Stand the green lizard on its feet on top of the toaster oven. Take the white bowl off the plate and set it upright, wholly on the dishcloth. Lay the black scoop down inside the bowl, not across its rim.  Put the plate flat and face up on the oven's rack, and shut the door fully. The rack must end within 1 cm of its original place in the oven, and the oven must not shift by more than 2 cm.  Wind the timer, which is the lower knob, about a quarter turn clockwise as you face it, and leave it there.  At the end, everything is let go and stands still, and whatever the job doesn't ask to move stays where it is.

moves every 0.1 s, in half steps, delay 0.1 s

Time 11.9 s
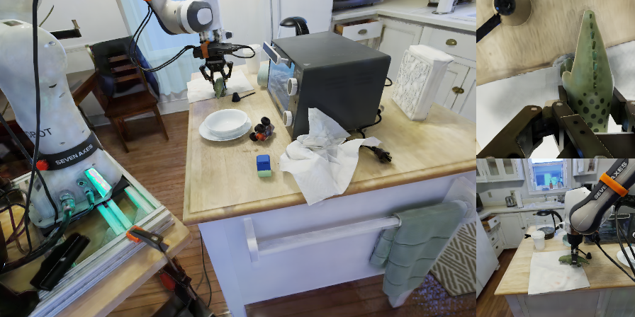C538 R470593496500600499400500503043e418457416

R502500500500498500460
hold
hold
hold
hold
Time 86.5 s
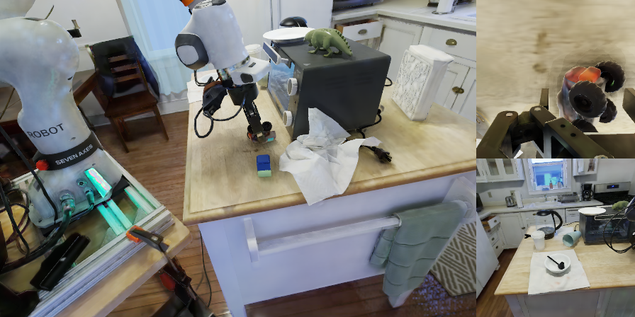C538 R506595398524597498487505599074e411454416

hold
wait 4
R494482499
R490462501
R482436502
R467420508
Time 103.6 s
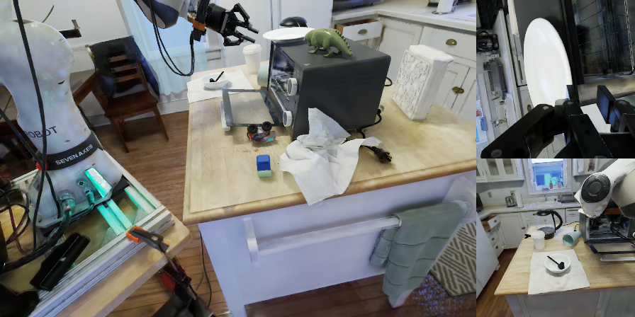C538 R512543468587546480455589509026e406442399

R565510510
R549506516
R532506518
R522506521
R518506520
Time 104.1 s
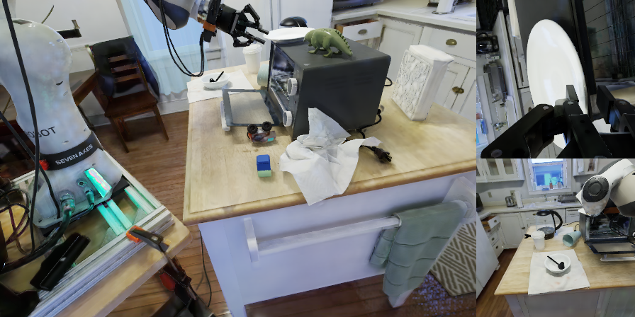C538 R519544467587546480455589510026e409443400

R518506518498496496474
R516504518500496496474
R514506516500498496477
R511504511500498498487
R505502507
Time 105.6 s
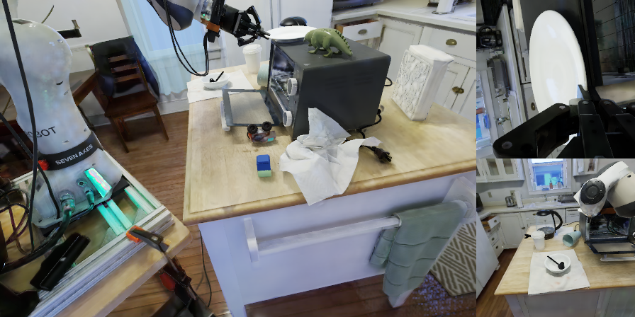C538 R521543470588544482457590508003e409444402

R395454450
R366454422498506498496
R344462401498510498496
R333466392498510496496
R347474394498508496496
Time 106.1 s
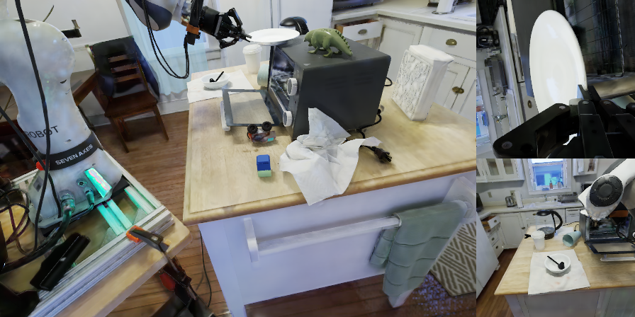C538 R503543465588545483456589509003e403440394

R367484396498508496496
R397494401498508496496
R418504408496508496496
R445516417496508496496
R464526425497508494496
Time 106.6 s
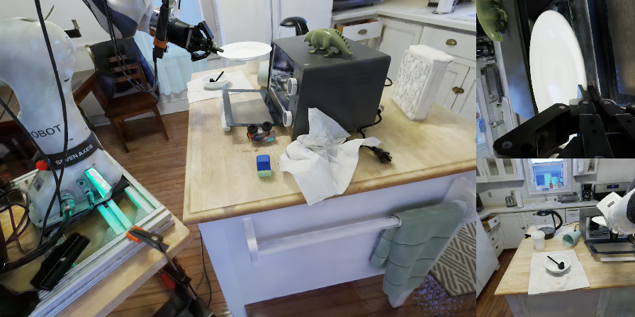C538 R481549452587547481455589510003e397436382

R491542437497508494496
R512554447497506494496
R533562462497504494496
R550566472497502494496
R544542481497502494496
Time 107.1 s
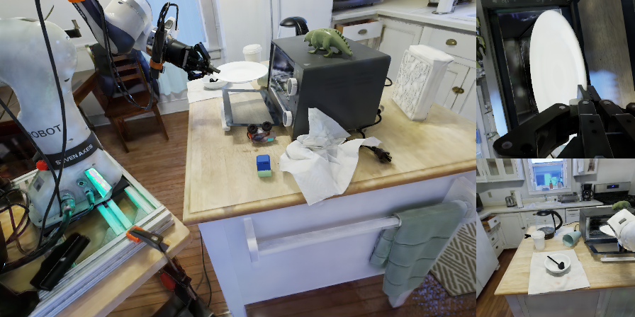C538 R478562442586547478454588512003e398437386

R535514492497502494496
R526490503499500494496
R521476509499500494496
R519472506499500494496
R518472504
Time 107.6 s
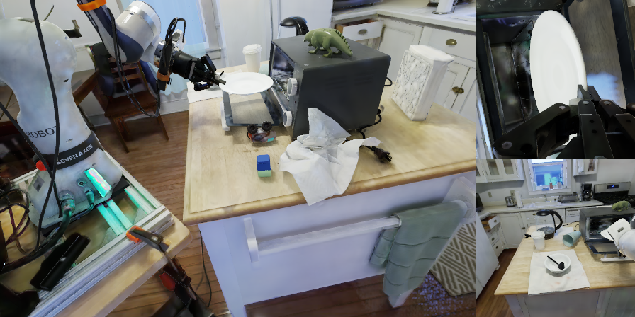C538 R481569440585547477455588512003e400439393

R516476502
R510480497
R504482496
R500486496
R496490498
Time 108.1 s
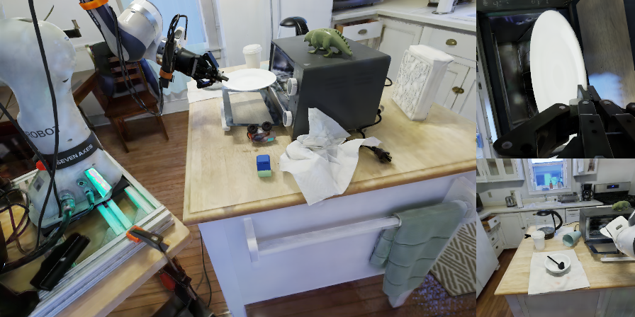C538 R484566440586545477457589512003e401439393

R496494498
R496498498
R496502496
R496502496
R496502496
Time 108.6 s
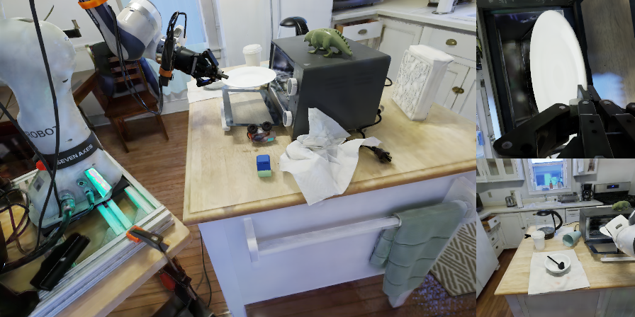C538 R484565441587544477457590511003e400439392

R496502496
R496502498
hold
hold
hold
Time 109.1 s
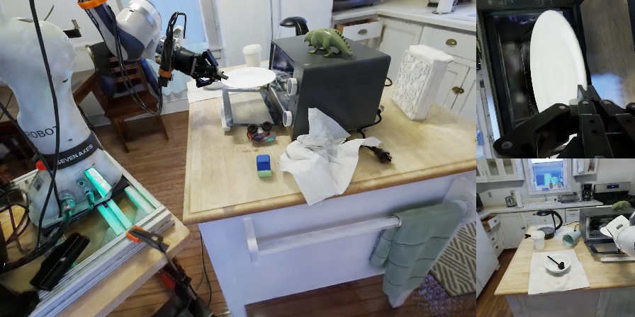C538 R484565440587544477457590511003e401439392

hold
R522502501
R544502501
R592504507500500502496
R635506514
R671514522498496504496
R688524526496496504496
R682532531496496502496
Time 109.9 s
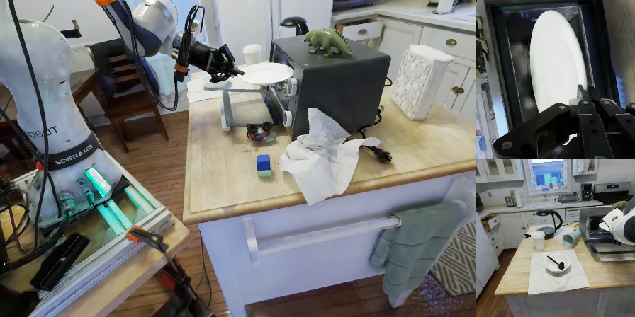C538 R500563439586545476457590512003e405440394

R669538536496494502496
R643542537496494500496
R625544537496494500496
R597542533498494500496
R579538531498492502496
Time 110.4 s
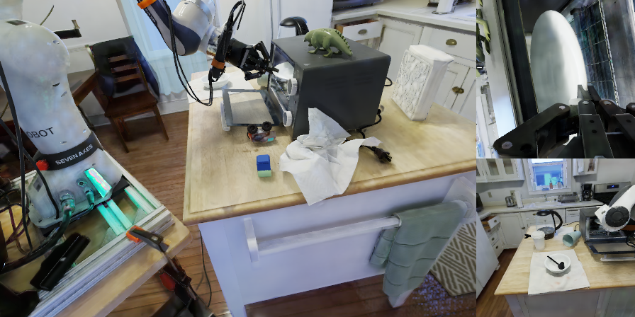C538 R526565441586544474457590512003e415447403

R556532525498492502496
R538528521498492502496
R524530517498494502496
R518532516498494502496
R515534514498494502496
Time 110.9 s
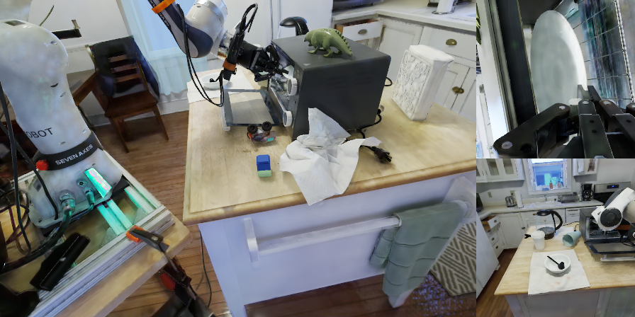C538 R532568443586544474457590511003e418451408

R515534514500494502496
R515532514500494500496
R515528514500494500496
R515524514502494500514
R515522514502494500505
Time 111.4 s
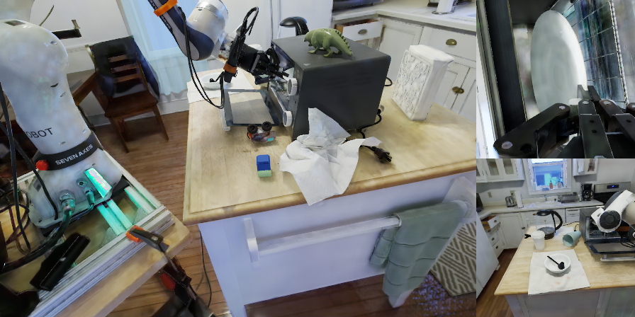C538 R533570443586544474456590510004e419452409

R515520514
R513522514
R511522509
R507518507
R505510505
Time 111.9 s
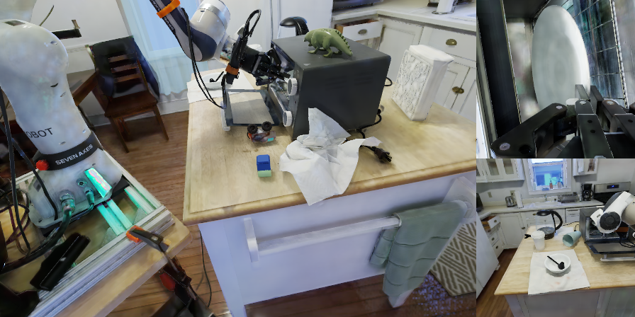C538 R534572444586545476456589509008e420453410

R502504502
hold
R496496502
R496496500
R496490500500500500518
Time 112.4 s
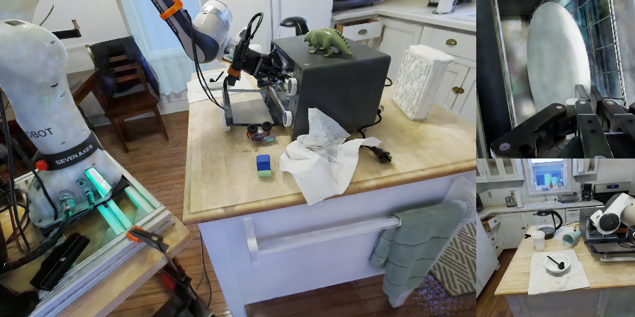C538 R535573444586545477456589509008e421454412

R496484500500500500518
R494486499500500500514
R490494499500500502506
R494498497
R496498496
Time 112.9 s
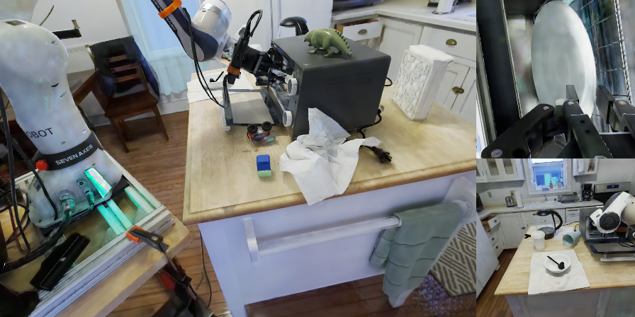C538 R535571445587544477457590510026e420454411

R496498496
R496498496
R496498496
R496498496
R496498496
R496498496
R496498496
R496498496
R496498496
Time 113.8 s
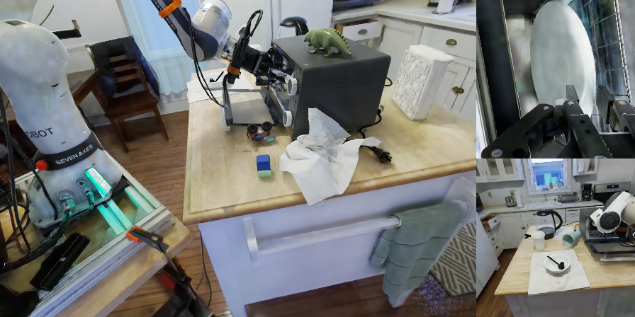C538 R535571445587545477456589510026e420453411

R498498496
hold
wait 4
R482496500
R464490498
R444484495
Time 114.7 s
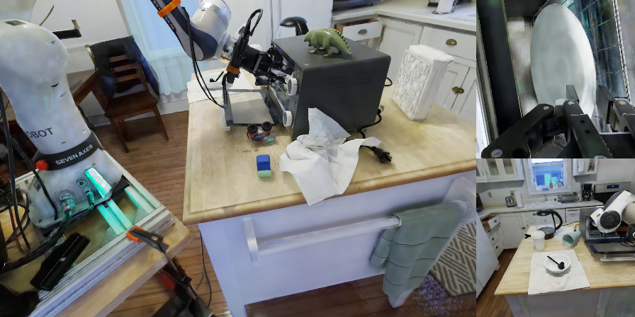C538 R534571444586546477455589510026e419453410

R430476496
R420474495
R412474492
R387478489
R363482484
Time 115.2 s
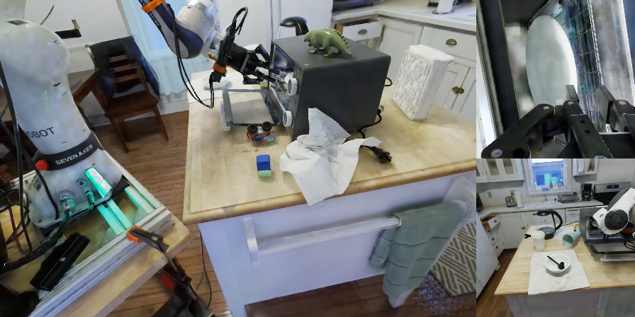C538 R522569444585547477454588510026e414448405

R333486481
R311486478501502494500
R317498485502490496500
R330510492504478498500
R343530500508464503500
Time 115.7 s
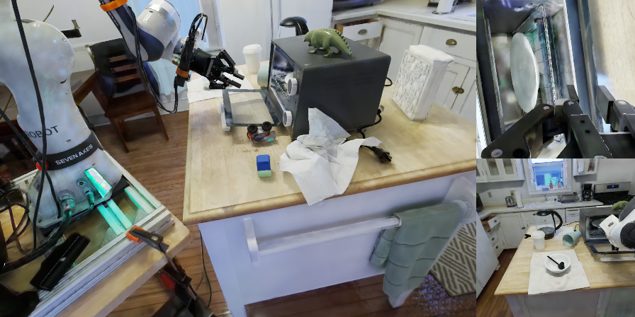C538 R492570442585548479452588507026e404441397

R352544507509454505500
R380560514509454505500
R405576519509458507500
R452582519507472505500
R490588519508484503500
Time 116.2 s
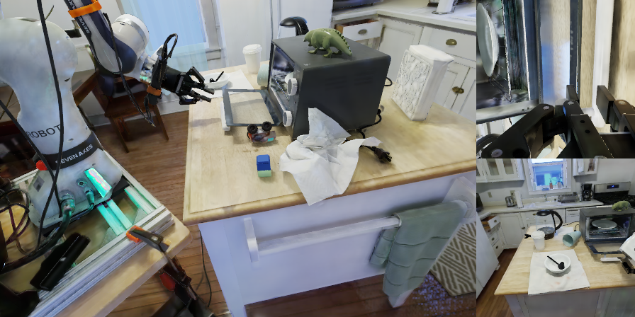C538 R468580443585552502448585495026e399439393

R512576520506492501500
R520564522504496500500
R522550523
R520538522
R518528520506498501500
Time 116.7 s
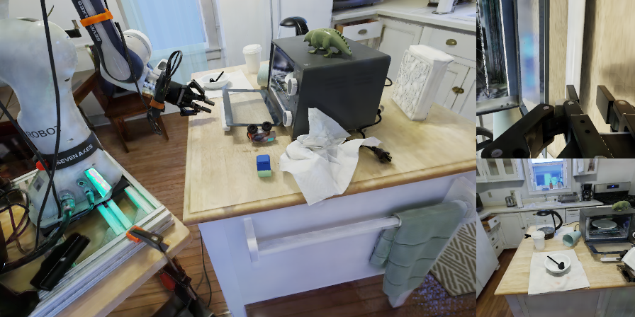C538 R467589443585553506447585493026e401443403

R514520518506498501500
R512516516506498501500
R512514516506500501500
R511514513506500501500
R511512511
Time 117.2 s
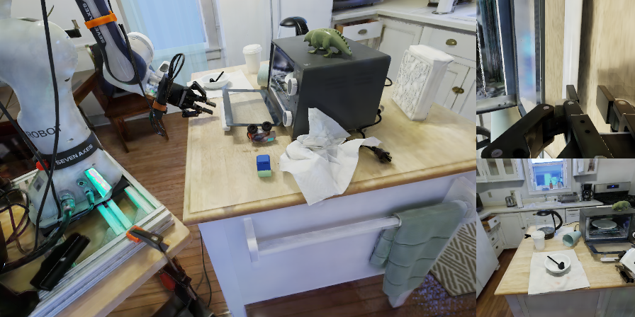C538 R468591444585553507448585494026e401444405

R507510507
R504506504
hold
hold
hold
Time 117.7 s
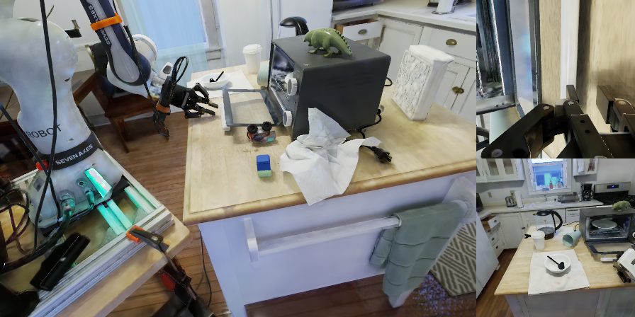C538 R469593445585553507447585495026e402446408

R496496500
R496496500
R498496500
R498496500
R498496500
R498496500
R498496500
R498496500
R498496500
R498496500
R496498500
hold
R496500498
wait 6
R508500501
R514500502
R526502501
R538502502
R550502504
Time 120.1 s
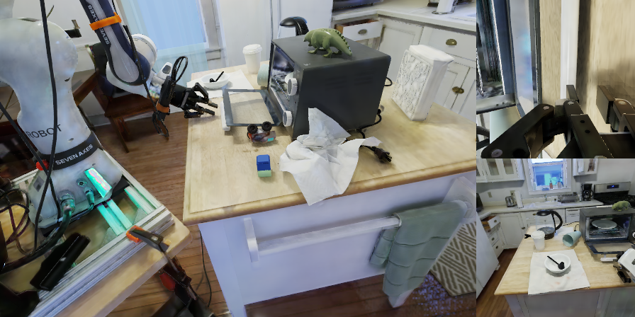C538 R469592445585553508447585495026e402446407

R558504507
R556508506
R552512506
R538496504497500510500
R534476502496500516500
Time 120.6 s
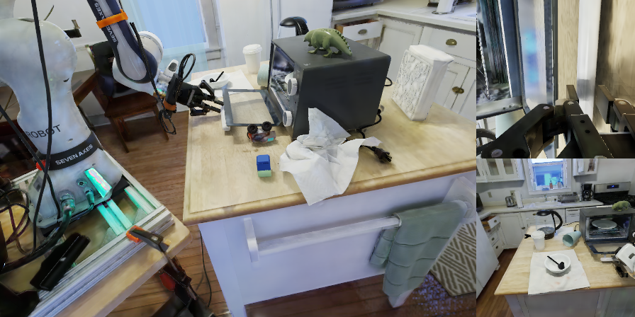C538 R475591446584553508447585496026e403445405

R540438503495500528500
R544400503496500536500
R560368503495500540500
R576346505498500538500
R592346507500500534500
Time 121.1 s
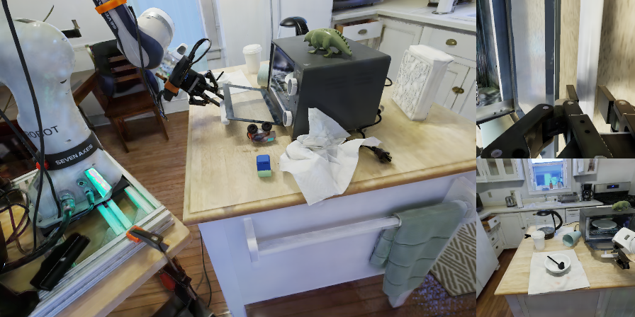C538 R476584446570571505429570492026e405440392

R606356508500500530500
R614376507499500528500
R616400505497500526500
R614422505495500528500
R612436505495498528500
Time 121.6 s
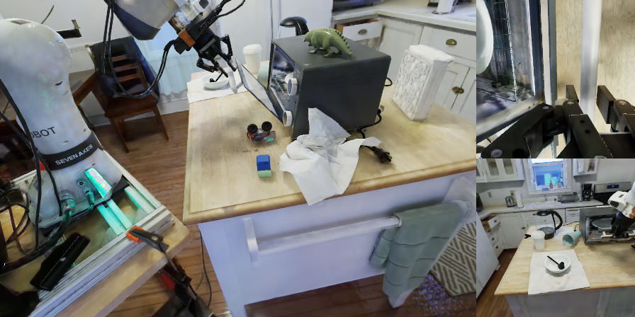C538 R489561448551586506414551493026e403435373

R614450503493498529500
R616460504491498529500
R612474505487500527500
R608486509487500525500
R597496511487500523500
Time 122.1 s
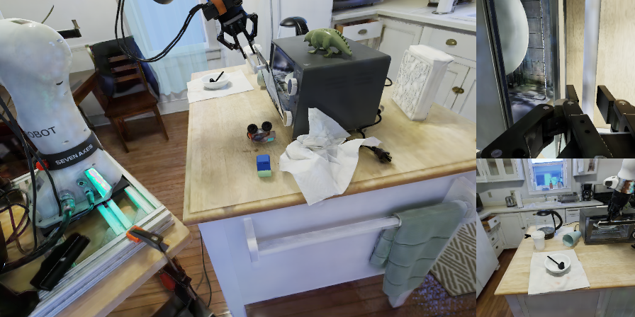C538 R505550448532594507406533493026e405436375

R589504510488500521500
R579510509488500517500
R570512506488500515500
R552516504489500509500
R536516502491500507500
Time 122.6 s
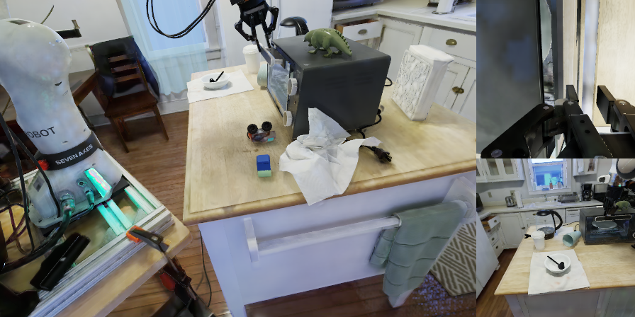C538 R516548450522598505403522491026e410439386

R524516501491502505500
R516514500494502503500
R514514500494502503500
R514512500494502503500
R512512499
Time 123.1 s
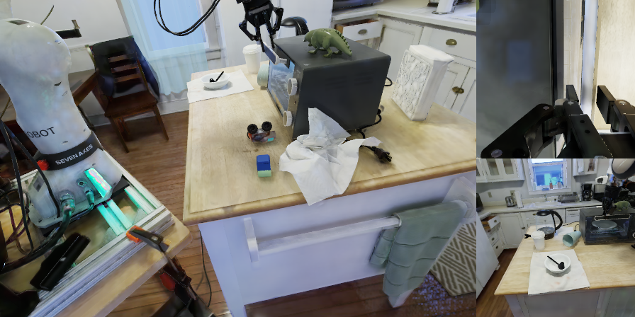C538 R518549450520598503403521491026e411440389

R510510501
R506506503
R506502501
R506502501
R506502501
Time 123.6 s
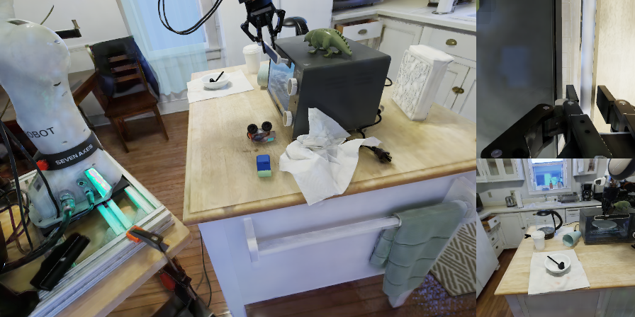C538 R519550450519598501402519491026e413441392

R506500501
R502480500
R498458500
R487430494502504498500
R475406489502508498500
R444420465504536498540
R410446441508562501540
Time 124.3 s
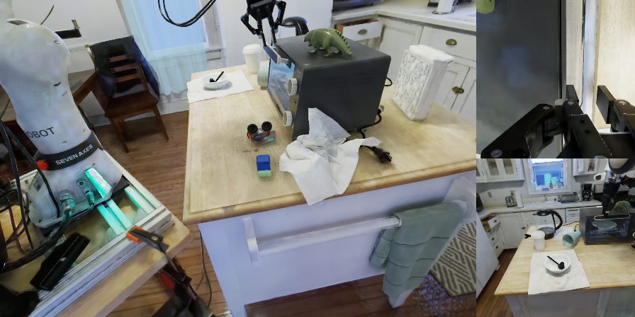C538 R519543450519598500402519493028e411440389

R393494417510582503540
R387530400511592505537
R400568378513604508528
R416592359515612506519
R439610346516618504510
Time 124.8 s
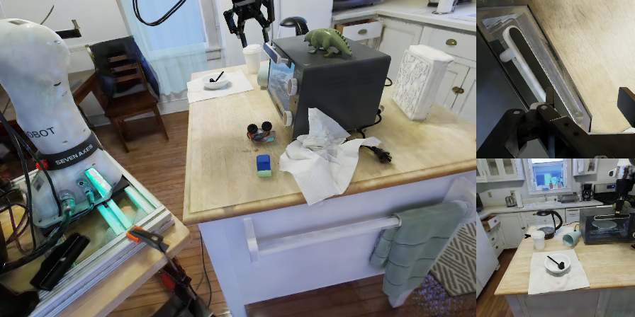C538 R508544435515599494412516545069e406436376

R456620344516620502500
R469628351516616502500
R478632361516612502500
R488624398512588499500
R498618427508566499500
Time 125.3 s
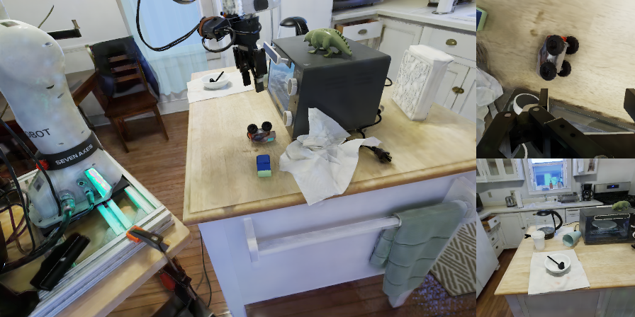C538 R503566405506600494465508593075e408436372

R498582468504540498500
R497550490502522498500
R496522502500510496500
R495504507502506496500
R495498511504504496500
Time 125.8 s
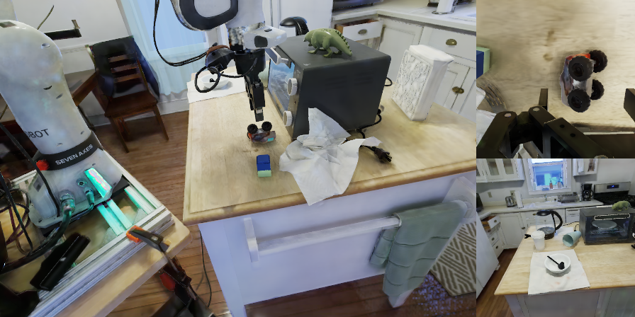C538 R504579397504600494485507599075e414439379

R493496511504504496500
R491498509
R489498509
R487498507
R488498503
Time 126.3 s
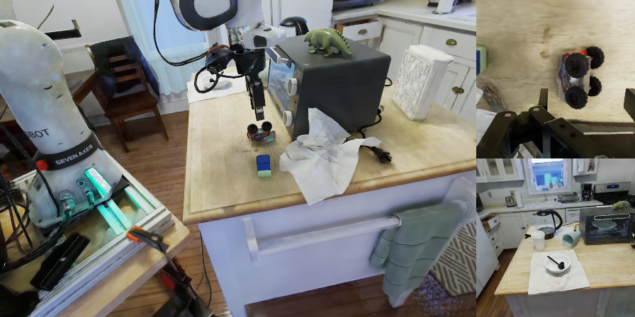C538 R504579398505600495487506599075e414439379

R492498499
R496498498
hold
hold
hold
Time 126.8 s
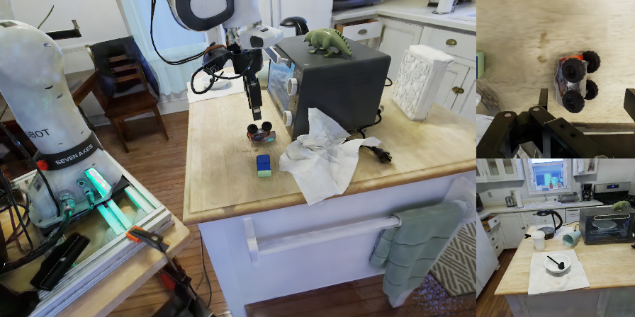C538 R503578399505600496488504599075e413438378

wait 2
R504522496
R506542497
R507562495
R509578495
R511584493
R513586491
